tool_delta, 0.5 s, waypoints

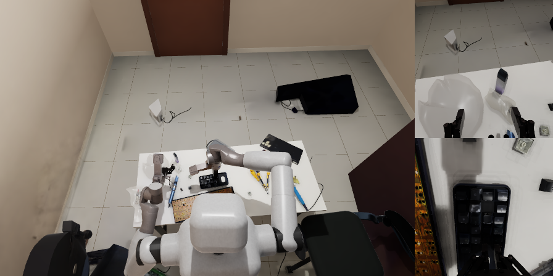R 12 1264 544, 0 100 0, -18 0 98, 9. L -265 1165 569, 3 57 82, 100 1 -4, 70. Camera 1296, -2 84 54, 100 2 0

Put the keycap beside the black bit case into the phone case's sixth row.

R489505494501500500519
